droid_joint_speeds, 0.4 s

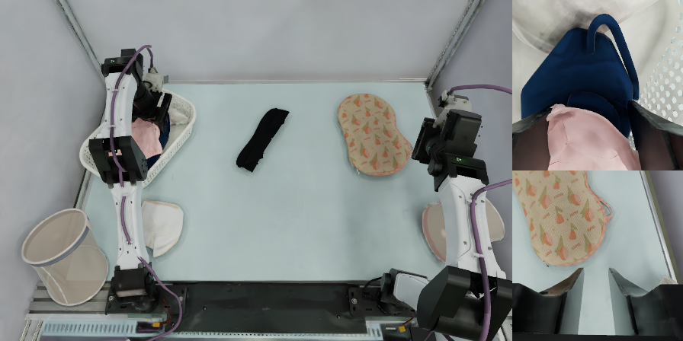R joints -15 67 59 -29 0 0, 332 -391 217, 78 -19 -60, -24 -97 0, 28. L joints 6 152 157 -85 6 20, 500 357 91, 19 -8 -98, -26 -97 3, 71. Camera -174 1 963, 51 3 -86, 2 -100 -2

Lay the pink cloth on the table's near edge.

[0.00, 0.00, 0.00, 0.00, 0.00, 0.00, 0.68, -0.05, -0.23, -0.52, 0.22, 0.08, 0.32, 0.26]
